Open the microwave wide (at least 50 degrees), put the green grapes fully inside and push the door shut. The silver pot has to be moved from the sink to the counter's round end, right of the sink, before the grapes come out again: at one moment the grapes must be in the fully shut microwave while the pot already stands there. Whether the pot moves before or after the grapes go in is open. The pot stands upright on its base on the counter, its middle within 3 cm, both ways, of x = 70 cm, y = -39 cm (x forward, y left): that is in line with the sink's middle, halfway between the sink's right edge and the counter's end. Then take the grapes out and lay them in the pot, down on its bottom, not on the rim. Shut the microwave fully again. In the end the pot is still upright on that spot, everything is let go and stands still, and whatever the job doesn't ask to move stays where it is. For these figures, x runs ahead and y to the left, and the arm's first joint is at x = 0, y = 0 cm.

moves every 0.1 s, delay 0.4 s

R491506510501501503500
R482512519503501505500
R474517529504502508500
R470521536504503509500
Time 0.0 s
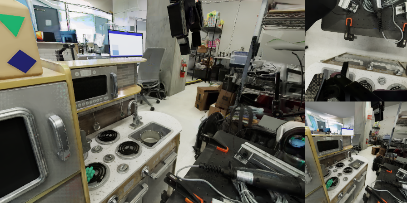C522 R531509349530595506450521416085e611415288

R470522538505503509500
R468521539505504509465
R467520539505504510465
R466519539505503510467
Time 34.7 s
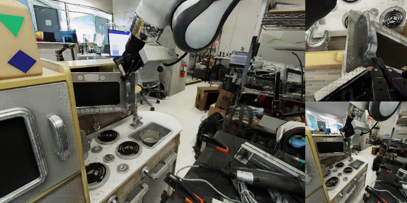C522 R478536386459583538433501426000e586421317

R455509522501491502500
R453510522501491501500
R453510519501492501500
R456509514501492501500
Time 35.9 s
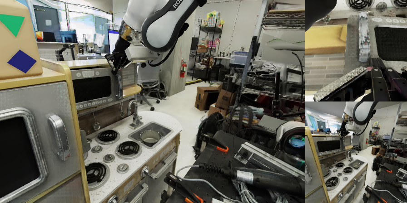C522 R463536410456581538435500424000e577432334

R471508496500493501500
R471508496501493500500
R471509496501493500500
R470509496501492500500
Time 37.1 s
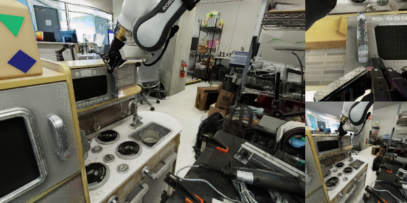C522 R458536415455581538435500424000e574437337

R485506496500496501500
R489502500501497502500
R491499503
R491498503
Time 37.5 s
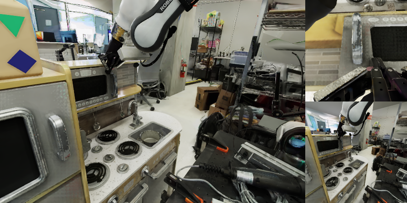C522 R455537413455581536437500422000e573438338

R491497503
R504497495501499501500
R516497486
R517497485
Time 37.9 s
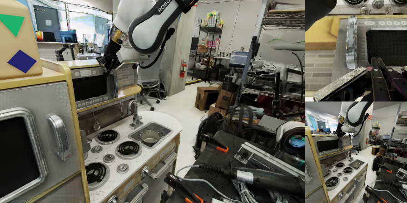C522 R454539412455582535439500421000e573438339

R531494481500498495500
R544491479500497489500
R552488479499497486500
R560489479498495484514
R563491479496494485513
R566495480495492485511
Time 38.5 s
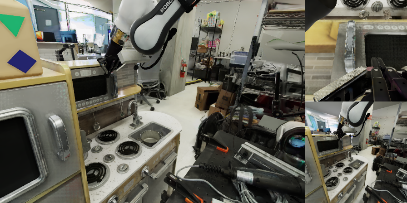C522 R456539410455582534440500420000e573438338

R554497484496494489500
R552504488495492492513
R551511490494491494513
R555517492492489495511
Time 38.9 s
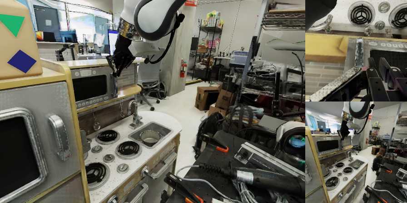C522 R469537406466590529444506417012e580431334

R546514494494491496500
R541519497495491498500
R537525499495491500500
R536533500494490502500
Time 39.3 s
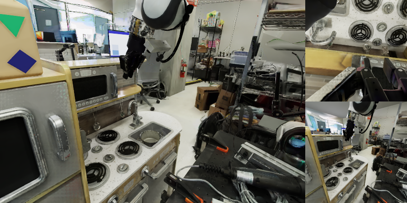C522 R480538404471593521451504413024e586428332

R528529501495492502500
R523534504497493504500
R517537506498493505500
R515542507498493506500
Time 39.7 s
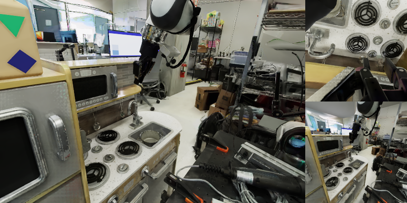C522 R492545404470595509461497408026e591427334

R512535506499495505500
R510537508500496505500
R508539510501496505500
R507543512502495504500
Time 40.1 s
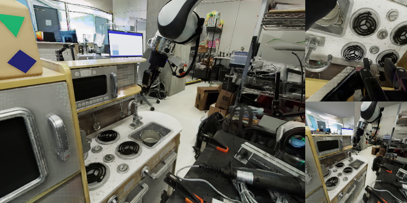C522 R499554406468595502469491405026e595431341

R506535512503496503500
R505538514504496502500
R505540515505496502500
R505545516505496501500
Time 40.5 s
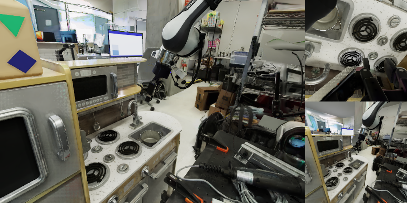C522 R502566407465593497474487404026e597437349

R503537514505497501500
R501540514505497500500
R500541515506497499500
R501545516507497498500
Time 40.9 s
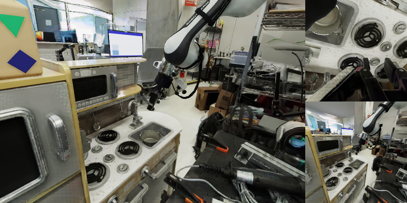C522 R504575409463593496477487404026e598443355

R500537514506497498500
R499539514506497498500
R499541516506497498500
R500545518507497497500
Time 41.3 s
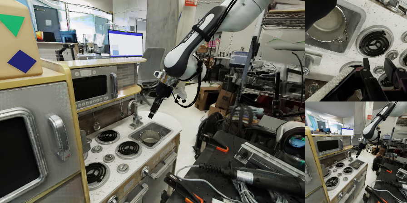C522 R506588412463593496480488403026e596452361

R500537515506497497500
R498539515506497497500
R498539516506497497500
R498540517507497497500
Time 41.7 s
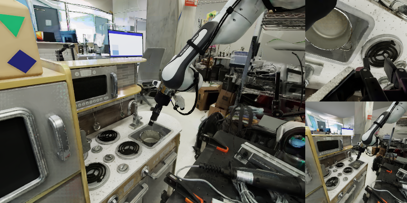C522 R507600415466594497483491402026e592459365

R498537516507498498500
R498533514506498498500e488530506
R498527512505498499500
R498522512505499499500
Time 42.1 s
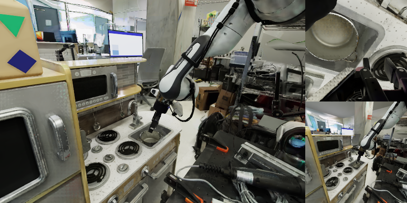C522 R507611417469595498485493401026e587468367

R499517511504500499500
R499514509504501499500
R498512508504501499500
R499511507504501499500
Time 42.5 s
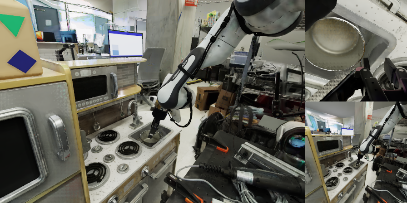C522 R507621419471596499488495401026e584476369

R499510506504500499500
R499510506504500499500
R499507505504501499500
R500504505503501499500
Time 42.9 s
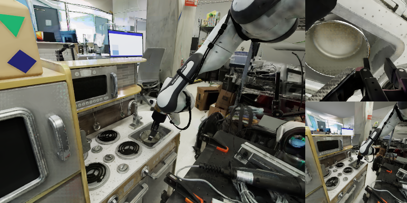C522 R507625421472596500488496401026e583480370

R500502505503501499500
R500500504503501500500
R501500504503501499500
R501500503503501499500
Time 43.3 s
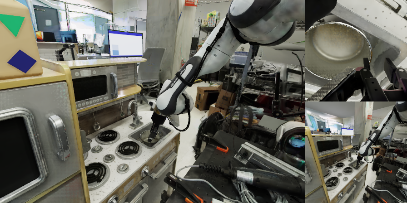C522 R507628421472596500488496401026e582482370

R501500502
hold
hold
hold
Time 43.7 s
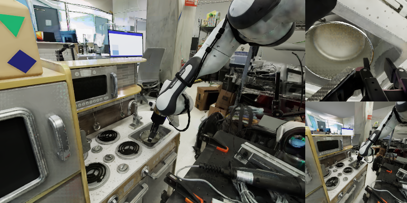C522 R506628422472596501489497401026e582483370

hold
R501499499
R501499499
R501499498
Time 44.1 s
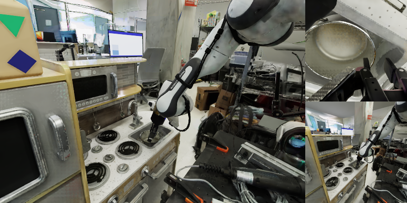C522 R506628423473596503488499401026e581483369

R501499498
R501499499
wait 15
R498509500
R496519501
R494528502
R493535503
R492535505
R492533507
R492525508502499501474
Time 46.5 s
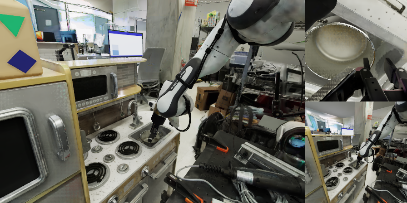C522 R507628422473596503487499401026e581483369

R492518508502498501474
R493513508502498501476
R493510507502498500486
R494510506502498500493
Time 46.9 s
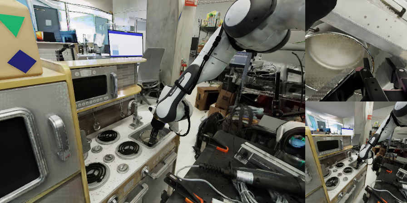C522 R507635421473596501486498401025e580488370

R495512504501498500493
R497512503501499500493
R498511502
R500511500
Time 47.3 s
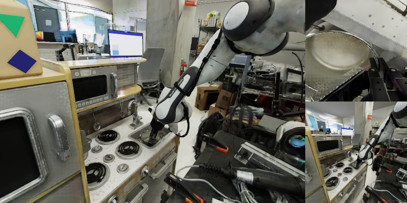C522 R506636422473596502486498401007e580490370

R500511500
R501511499
R501498499
R501486499
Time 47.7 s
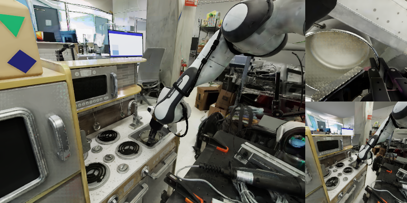C522 R505637423472596503487499401007e579491370

R501468499
R501450499
R502440497
R504436495
R507451491
R509468489497501498494
R510483488496501498494
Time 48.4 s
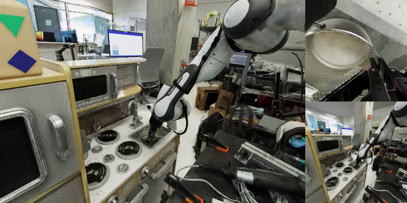C522 R504631425471596504488501401007e579487370

R508491489496502498494
R506493491497502499494
R505492493497502499494
R504491494498502499494
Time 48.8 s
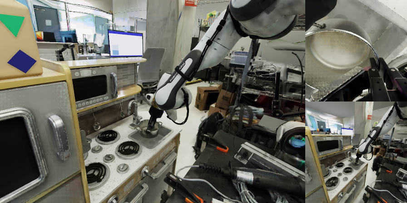C522 R503619426471596505489502401007e581478368

R503492496
R501494498
R500498499
hold
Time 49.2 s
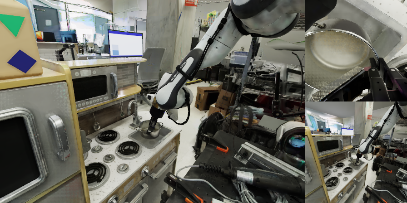C522 R504619424472596504489501401007e581476368

R499502500
R499503501
R499502502
R499502502
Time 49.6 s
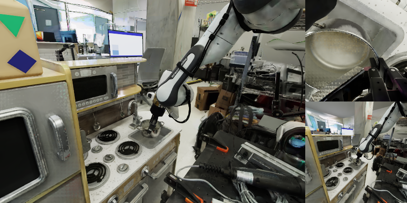C522 R505617423473596503487500401007e582473368

R499502502
R499502502
R499502502
R499502502
R499502502
R499502502
R499502502
R499502502
R499502502
R499502502
R498501502
R498501501
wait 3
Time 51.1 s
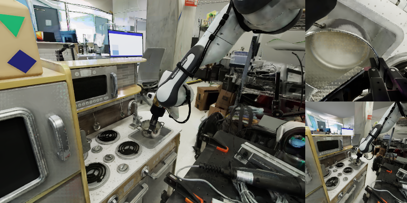C522 R505617423473596503487499401007e582474368

hold
hold
hold
hold
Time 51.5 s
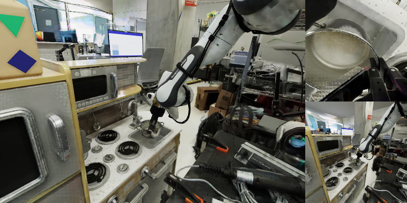C522 R505617423473596503487499401007e582474368

R506498511500505500494
R510497521501511500494
R516495533502518500494
R519495540502522499494
R514495532501518499494
R514496533501518499494
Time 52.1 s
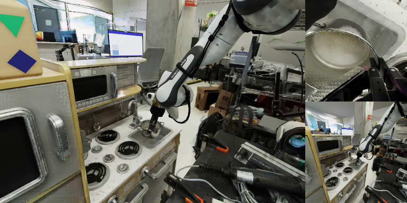C522 R505617423473596503487500401007e582474368

R514497535501518499494
R516499536501519499494
R518502539501518499494
R519504541500518499494
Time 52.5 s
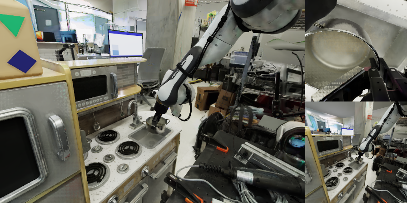C522 R511616434475596510470502405007e581475368

R520506542500518499494
R515507532499514499494
R515508532499514499494
R516508534498515499494
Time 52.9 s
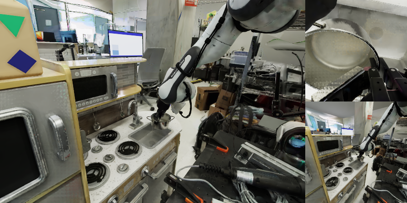C522 R516614447478596518452505412007e579476367

R518508536498516499494
R515508531498514499494
R514509527498512499494
R511511523498511499494
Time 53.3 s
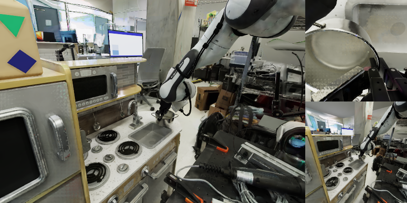C522 R521615458481595523440507420007e579480368

R510511520498510499494
R509511516498508499494
R507513510498506499494
R506515506497505499494
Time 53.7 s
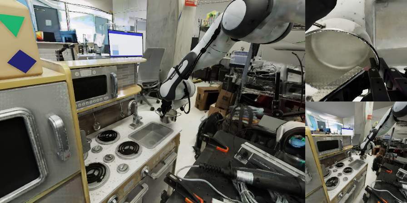C522 R526615467484595526431508428007e578485369

R506515503497504499494
R506516501497503499494
R506516500497503499494
R506514499497502499494
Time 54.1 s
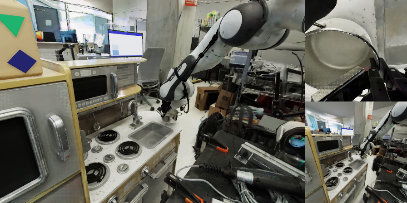C522 R527617472486595527427509433007e578490369

R505512499497502499494
R505510499497502499494
R506509498497502499522
R507509497497502499522
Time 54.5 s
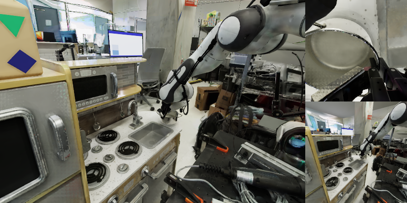C522 R527619473486595528426509433007e577493369

R507509497497502499521
R507509496497502499512
R507508497497502499500
R506507497497502499500
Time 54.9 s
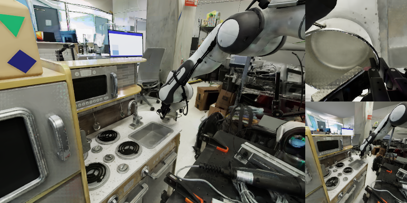C522 R527620473486595528426509433011e577495369

R504504499
R502501500
hold
hold
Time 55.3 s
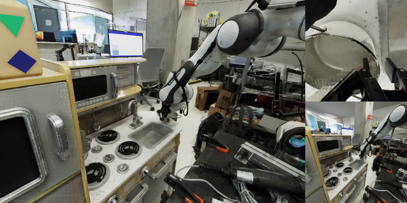C522 R528622473487595527426508434028e577495369

hold
hold
hold
hold
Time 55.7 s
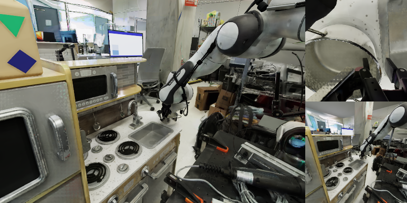C522 R529623473488596526425508434028e577496369

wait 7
R500484497
R500468495
R491450483499499501500
R482435471498498502500
R473430456498497502500
R469431446497497501500
R480450453498498500514
R481454450498498500514
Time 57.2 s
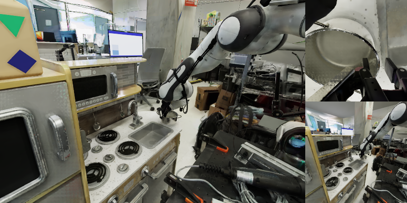C522 R527617473486596526425507434028e577491369

R481455449499498500512
R476450445499498501506
R470444442500498502500
R468441440501498502500
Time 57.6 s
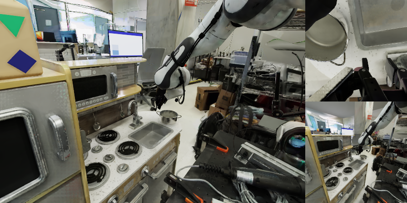C522 R515599463483596523427504432034e575474365

R469441440502498502500
R471442440502499503500
R471443441503499503500
R471444442503499504500
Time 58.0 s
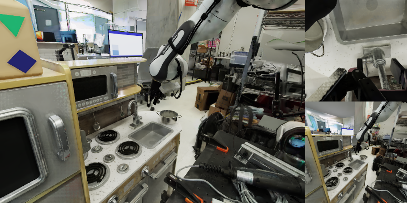C522 R505587450480596521429501429045e573461358

R471445443504499504500
R469446445505498504500
R467447446505498505500
R467455458505499504500
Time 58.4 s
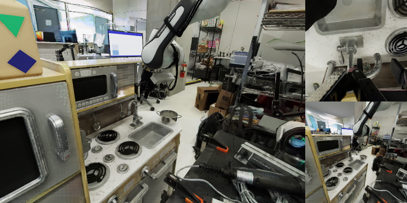C522 R492572435477595521432500427045e571448348

R469464470505499504500
R474473482505500503500
R481481491504500502500
R485490503504500501500
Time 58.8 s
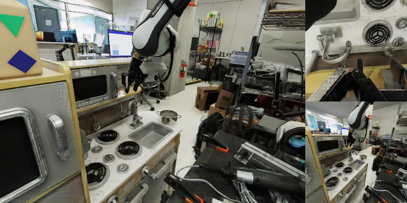C522 R479558419472594522434498425045e571439338

R487495511504501500500
R488499515503501500500
R487503516
R488505514
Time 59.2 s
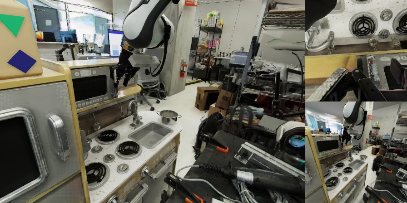C522 R469550411469592523435497424045e569437333

R491504511
R491503510
R492502510
R491502510
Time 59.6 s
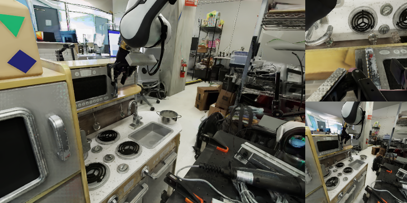C522 R466549414468591525435497424045e568438334

R491502511
R493502509502500498460
R495501507502500498460
R497501505502500498460
